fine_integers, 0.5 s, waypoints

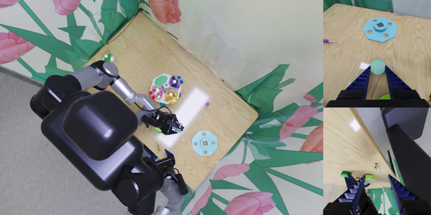R 73 -219 56, 23 45 -86, -89 45 0, 71. L 245 -207 19, 23 -68 -70, -94 -33 0, 44. Camera 157 -153 1235, 9 8 -99, 68 -73 0
7258,-21915,5596,-13996,22664,3737,7052,24541,-20659,1881,20719,-14697,8727,4376

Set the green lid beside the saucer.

7251,-21925,5583,-14002,22650,3727,7110,24360,-20497,1578,20737,-14679,8799,8338
